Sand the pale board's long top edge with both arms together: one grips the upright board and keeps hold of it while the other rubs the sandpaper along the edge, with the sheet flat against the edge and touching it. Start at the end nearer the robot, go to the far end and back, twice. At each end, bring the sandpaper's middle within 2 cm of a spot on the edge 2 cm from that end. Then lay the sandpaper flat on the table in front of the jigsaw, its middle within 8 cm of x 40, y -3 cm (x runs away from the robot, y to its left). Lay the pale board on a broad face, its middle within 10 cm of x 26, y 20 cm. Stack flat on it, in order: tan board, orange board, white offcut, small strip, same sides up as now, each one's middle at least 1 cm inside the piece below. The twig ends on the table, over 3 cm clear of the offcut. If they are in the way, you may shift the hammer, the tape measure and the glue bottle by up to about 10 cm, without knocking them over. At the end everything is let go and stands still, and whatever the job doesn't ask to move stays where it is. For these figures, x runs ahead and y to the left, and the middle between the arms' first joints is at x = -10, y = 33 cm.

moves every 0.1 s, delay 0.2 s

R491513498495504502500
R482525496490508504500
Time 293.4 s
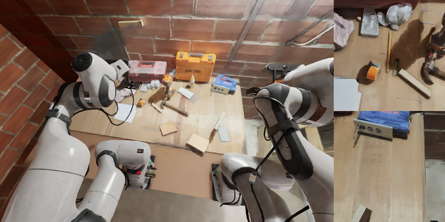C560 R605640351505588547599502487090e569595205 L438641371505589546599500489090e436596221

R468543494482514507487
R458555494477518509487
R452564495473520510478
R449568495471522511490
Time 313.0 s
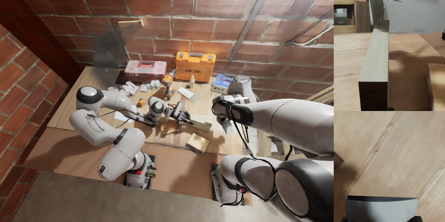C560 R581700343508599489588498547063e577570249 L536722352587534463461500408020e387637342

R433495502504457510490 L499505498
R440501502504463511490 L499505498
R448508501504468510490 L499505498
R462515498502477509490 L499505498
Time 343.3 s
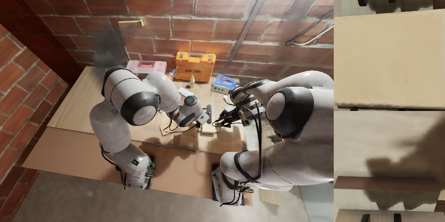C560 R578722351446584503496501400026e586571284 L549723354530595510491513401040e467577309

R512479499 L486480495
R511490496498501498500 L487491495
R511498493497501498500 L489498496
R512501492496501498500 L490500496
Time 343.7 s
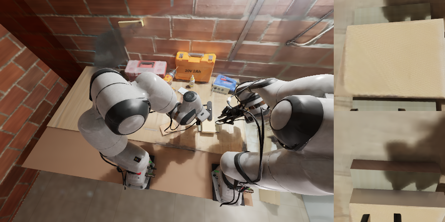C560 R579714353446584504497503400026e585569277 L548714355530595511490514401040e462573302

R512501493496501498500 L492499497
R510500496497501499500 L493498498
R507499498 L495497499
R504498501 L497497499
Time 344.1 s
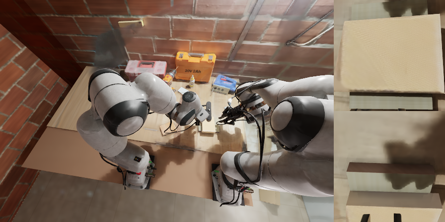C560 R581714352447585503496501400026e585569276 L546715354529595510490513401040e461573301

R501498502 L498497500
R500498503 L500499500
R499499503
R499499502
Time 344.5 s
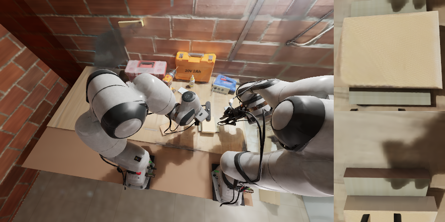C560 R582714351447585502496500400026e585569276 L545714353529595510491513401040e461572300

hold
hold
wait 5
R486499500499498498528 L486499501500502500500
R473498499499496496528 L471497503499504501500
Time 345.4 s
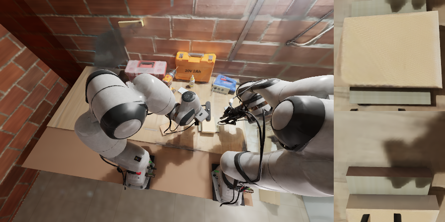C560 R583713352447585502496500400026e585569276 L545714353529595510491513401040e461572299

R456497498498494493540 L449496506499508502500
R445497496498493490540 L433492508500511503500
R438499493498492488539 L421490512500513503500
R435500491499492487527 L415489515501514503500
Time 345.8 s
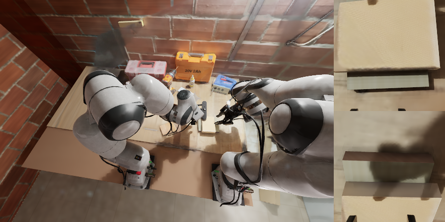C560 R574713352448586498500497400057e583569275 L537715354529596506486511402040e459571297

R434502490499491487515 L413490520500514503500
R434504490499491486500 L414492523500514503500
R433505492499491487500 L418495528499514503500
R433506494499491487500 L421497533499515503500
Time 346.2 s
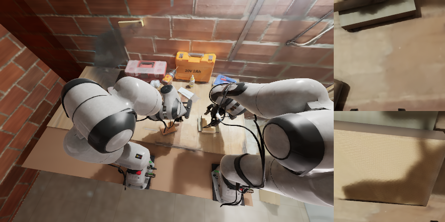C560 R553712350459591491508494401090e577568271 L513714359526597501471509405040e453569289

R431506497500491488500 L424499539499516504500
R429507500499491489500 L427499544499517504500
R426510502499491490500 L433500551498517504500
R424514503498491490500 L437502557498517504500
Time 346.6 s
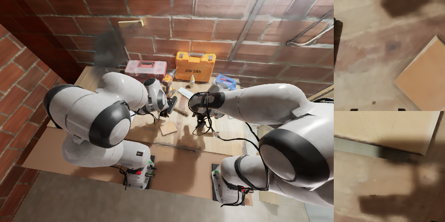C560 R532712346474596487517491402090e572569270 L488713368523597497457507410040e448569289

R422516504497491491500 L441508564497516504500
R419518504497491492500 L444512568497516504500
R419520503496491493500 L450517568497515504500
R420521501495491493500 L454521567497514504500
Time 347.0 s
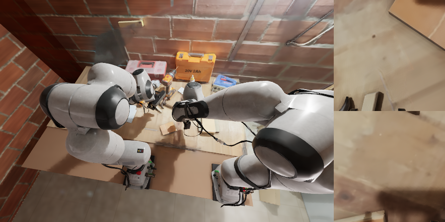C560 R512712344490599486525489404090e568570277 L467711382518598493443505418040e445570297

R426523500494492493500 L464525556497512503500
R431524500495493494500 L472528547497510503500
R443528501495494495500 L483523530498507502500
R453530501495495495500 L491515518498504502500
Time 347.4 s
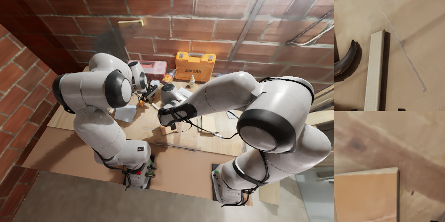C560 R493714343500599486532487406090e563574290 L455714397515598490434503425040e442573311

R470526502496497497500 L495508509499503502500
R483521502496498498500 L495502506
R492515502497499499500 L496500504
R497511501 L496501503
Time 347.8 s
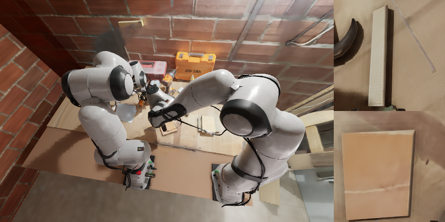C560 R478719343507599485536483408090e556581301 L451720404514598488431501428040e441577320

R498509500 L496501503
R497508499 L497502502
R497508499 L498502502
R497507499 L499503501
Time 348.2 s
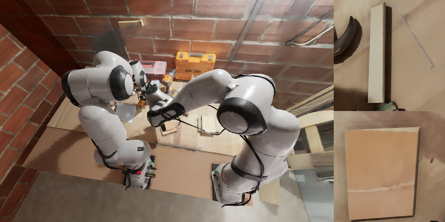C560 R477720343507598484536483408090e554583303 L451719404512599488429501429040e441577320

R498506500 L500502501
R499503500
hold
hold
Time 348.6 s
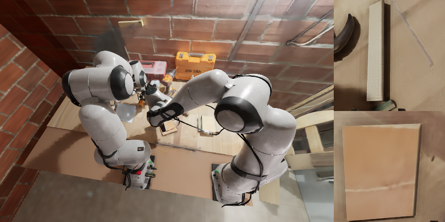C560 R477722343508598482536481409090e553584305 L450720405512599488429500429040e441578321

R500497500
R501498500
R501498500
R502498500
R502498500
R502498500
R502498500
R508508502
R515518504
R519526504
R518532504
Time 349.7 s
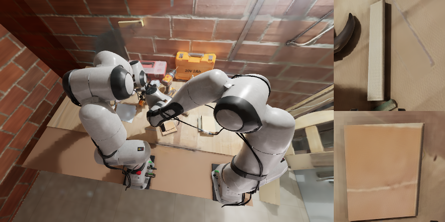C560 R477723344508598482536481409090e553585306 L450720405512599488429500429040e441578321

R511532501
R505530499
R500522498
R498515498
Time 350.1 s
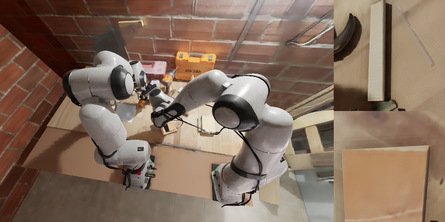C560 R483729345509598483536481409090e553586307 L450720405512599488429500429040e441578321

R497510498
R497507499
R498506499
R499505499
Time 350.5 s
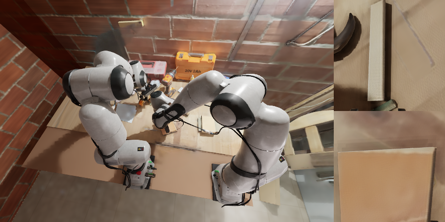C560 R483732345509598482536480409090e553587309 L450720405512599488429500429040e441578321

R500503499
hold
hold
hold
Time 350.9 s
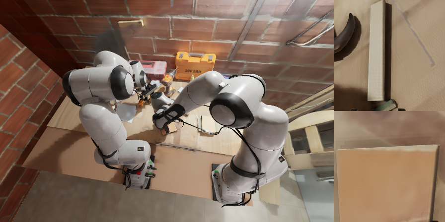C560 R482734345508598483536481409090e552588310 L450720405512599488429500429040e441578321

hold
R501499498
R502499495
R503499493500501501500
R503499491
R504499492502501501500
R504498492504501502500
R504497493506501502500
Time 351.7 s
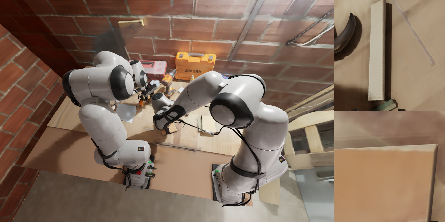C560 R483735344507598483536481409090e552588310 L450720405512599488429500429040e441578321

R505498492507501502500
R506498492508502501500
R507498492508502501500
R507498492508503500500
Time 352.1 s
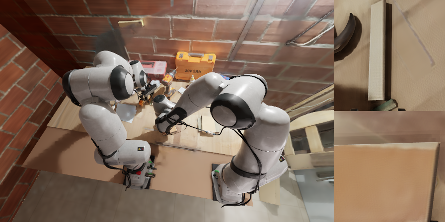C560 R482736343503599487539487409090e552587309 L450720405512599488429500429040e441578321

R507498492507503500500
R507498493507503501500
R507498494507503501500
R508497495505504500460
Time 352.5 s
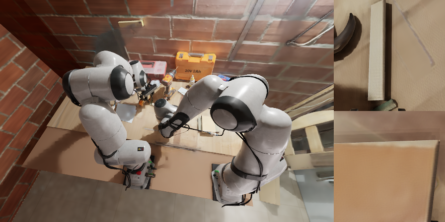C560 R482737342500600495539495408090e552586306 L450720405512599488429500429040e441578321

R508496495503504499460
R508495495501504498460
R508498494501503498460
R506496497501504499460
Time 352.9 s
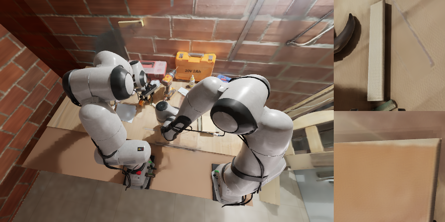C560 R482737342498600499539500408087e551585304 L450720405512599488429500429040e441578321

R506497497501503499460
R505496497
R503497499
R501497501
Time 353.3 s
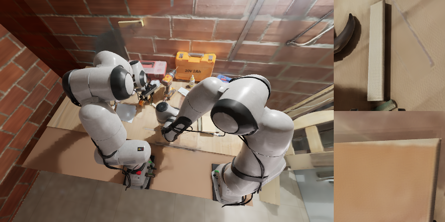C560 R483737341499600500537500407087e551584304 L450720405512599488429500429040e441578321

R499497502
R497492503
R497488502
R498480501
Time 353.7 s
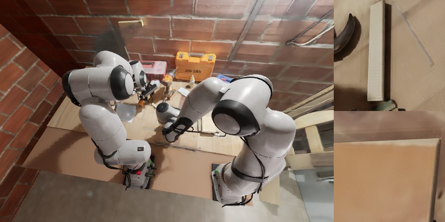C560 R485737340500600500536500407087e552583303 L450720405512599488429500429040e441578321

R499473499
R500477497
R501484496
R502492496497499500490
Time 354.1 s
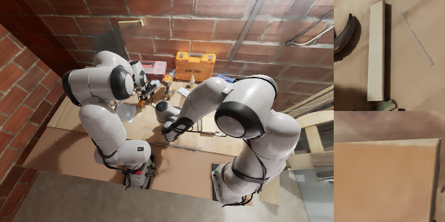C560 R484733342499600502536502407087e553582301 L450720405512599488429500429040e441578321

R502498496496499500490
R500501498497499500490
hold
R498501500
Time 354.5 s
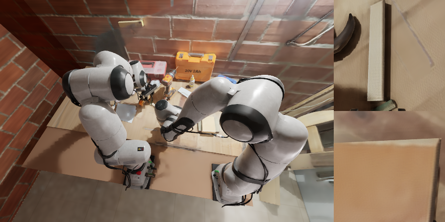C560 R484728341500600502536501407087e555579297 L450720405512599488429500429040e441578321

R497501499
R497501500
R497501501
R498501501
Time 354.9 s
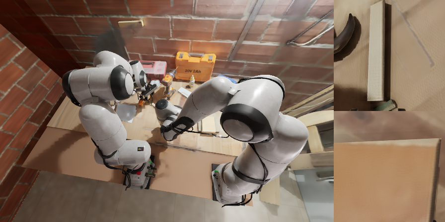C560 R485728341500600501536500407087e555579297 L450720405512599488429500429040e441578321

R498501501
R498501501
R498501501
R512496503499503500490
R527491505499505500490
R549485508500509500490
R568479509501511500490
R584474507503513499490
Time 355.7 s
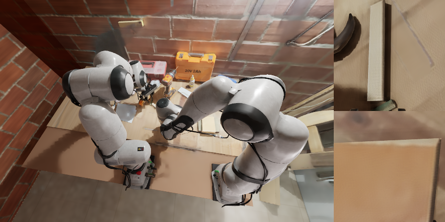C560 R487728342500600498534498406087e557579297 L450720405512599488429500429040e441578321

R592472505504514499490
R595472504504515499490
R595474504504515499490
R595476505504515499490
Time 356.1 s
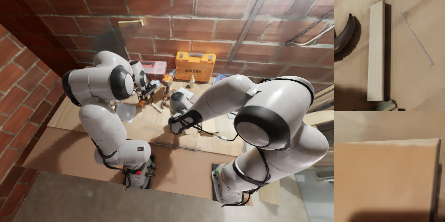C560 R507724346499600496521496402087e564574290 L450720405512599488429500429040e441578321

R594478505504515498490
R588483504503515498490
R582487503503514499490
R566496501502512499490
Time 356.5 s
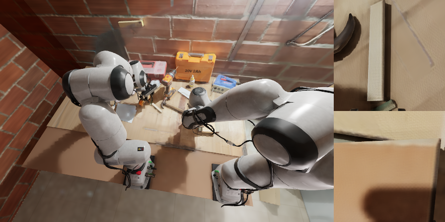C560 R534719351499600498505498400087e571570278 L450720405512599488429500429040e441578321

R552504499502509500490
R531513498502506500490
R517520498503503500490
R507522498503501499490
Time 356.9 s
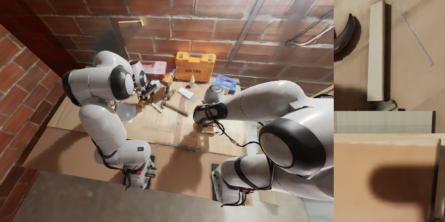C560 R553718353499600498493498400087e575569274 L450720405512599488429500429040e441578321

R504524499
R503518500
R503512502
R504507502
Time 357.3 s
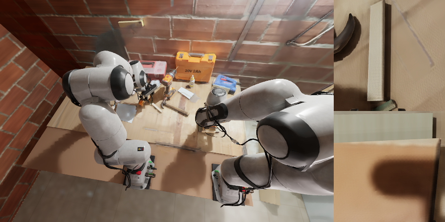C560 R556723352499600499492499400087e575569278 L450720405512599488429500429040e441578321

R504503503
R504501504502501499514
R503501504
R503502502
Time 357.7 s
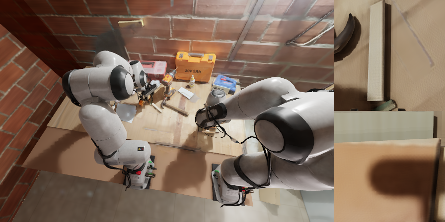C560 R556725351499600498492498400087e575570280 L450720405512599488429500429040e441578321

R502502501
R501502499
R501502498
R501502498
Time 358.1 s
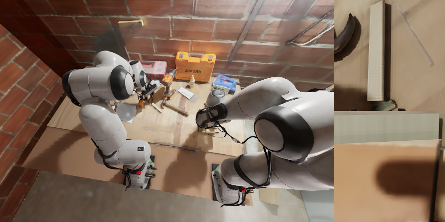C560 R556725353500600500492500400090e575570281 L450720405512599488429500429040e441578321

R501501498
hold
hold
hold
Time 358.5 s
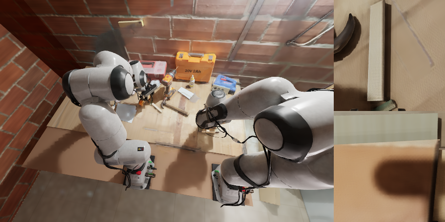C560 R556726352500600500491500400090e575570281 L450720405512599488429500429040e441578321

R500495500
R500491500
R500483500
R500475500
R499470500
R499467500
R493466512500502500473
R487467524500505501473
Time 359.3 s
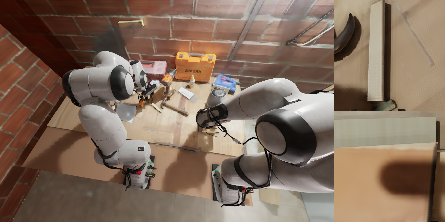C560 R557724352500600500491500400090e575569279 L450720405512599488429500429040e441578321

R478469543500510501460
R471473557499513501460
R466480570498516501468
R464490579497517501477
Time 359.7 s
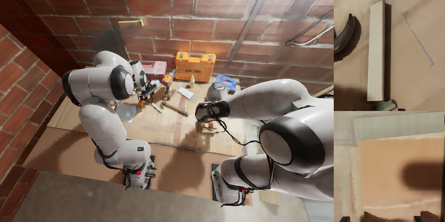C560 R555714360500600502485502401058e575569275 L450720405512599488429500429040e441578321

R463500585496518501492
R462507588496519502500
R461509589495519502500
R459509589496519502500
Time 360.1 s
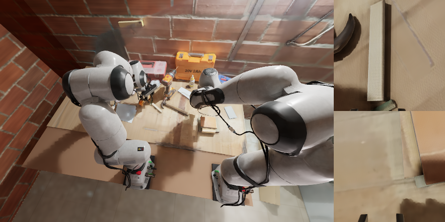C560 R546708381501600504467504406031e574572287 L450720405512599488429500429040e441578321

R458509587496518501500
R459510585497517500500
R463515575497515500500
R468519566497513500500
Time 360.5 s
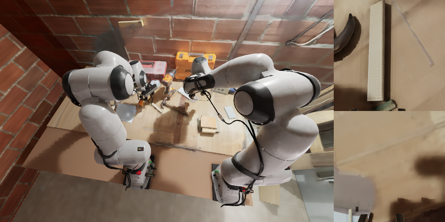C560 R536711405500600503449502414031e572582308 L450720405512599488429500429040e441578321

R476523548497509500500
R482525534497506500500e478537530
R487516519498503499500e482524518
R489507509
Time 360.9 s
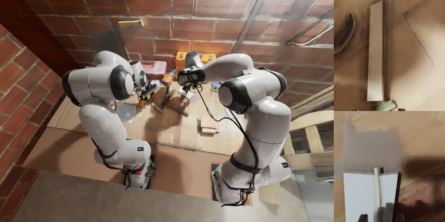C560 R528715422499600502438501421031e568593322 L450720405512599488429500429040e441578321

R486497503
R488493500498501502500
R490492499498501502500
R491493498497501502500
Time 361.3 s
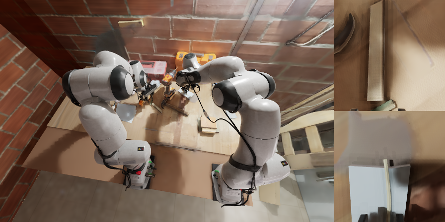C560 R527721427502600502437503423031e564599326 L450720405512599488429500429040e441578321

R491494498497500502500
R493496498
R496499499
hold
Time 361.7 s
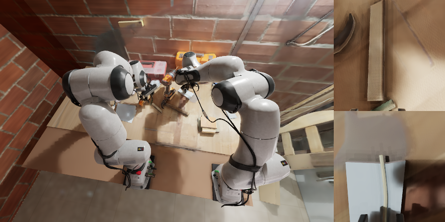C560 R526720427501600500435501424031e564599326 L450720405512599488429500429040e441578321

R501502500
R501502500
R501502500
hold
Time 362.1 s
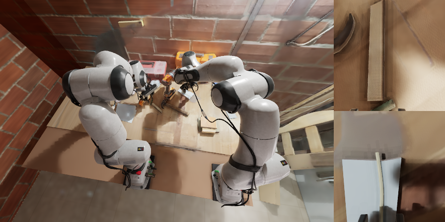C560 R525719426500600500436500424031e563599326 L450720405512599488429500429040e441578321

hold
hold
hold
hold
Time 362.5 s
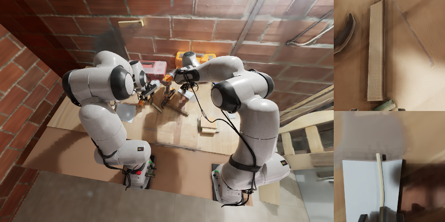C560 R525720426500600499436500423031e563599326 L450720405512599488429500429040e441578321

R504509498
R508518496
R510524494
R511528494
R509524494
R506519495e494502500
R504513497e493501499
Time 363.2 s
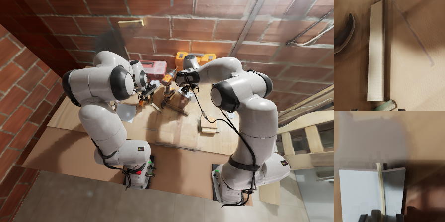C560 R527726425501600499436499423031e563601328 L450720405512599488429500429040e441578321

R502509498
R500505498
R499503497
R499502497
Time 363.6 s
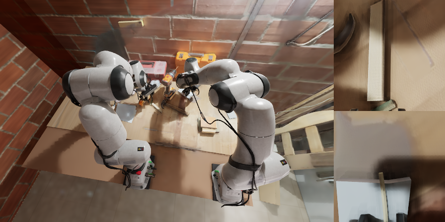C560 R529730425500600498436499423031e562602329 L450720405512599488429500429040e441578321

R499502497
R499502497
R499502497
R499502497
R500502496
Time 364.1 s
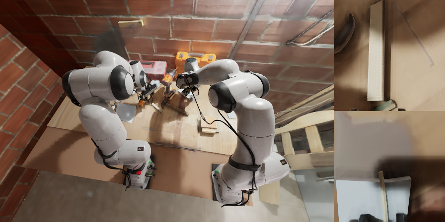C560 R529730425500600499436499423031e562602328 L450720405512599488429500429040e441578321

R500502496
R500502496
R500502496
R500502496
